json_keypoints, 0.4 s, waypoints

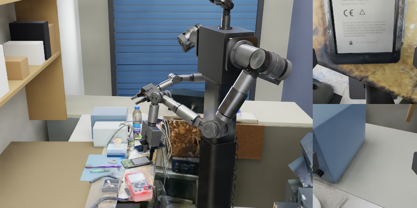R 369 -418 153, 93 1 -37, 2 -100 2, 80. L 458 88 44, 14 1 -99, 2 -100 -1, 80. Camera 990 1676 927, -32 -88 -34, -94 34 0
{"right": {"points": [257.6, -419.2, 197.0, 368.5, -368.4, 151.9, 370.1, -468.4, 154.4]}, "left": {"points": [440.7, 86.7, 162.5, 458.8, 38.3, 43.3, 457.1, 138.2, 44.3]}}

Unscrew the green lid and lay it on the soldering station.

{"right": {"points": [258.6, -419.2, 198.8, 369.5, -368.5, 153.9, 371.1, -468.4, 156.3]}, "left": {"points": [441.3, 86.2, 175.9, 459.9, 37.2, 56.9, 457.9, 137.2, 57.5]}}
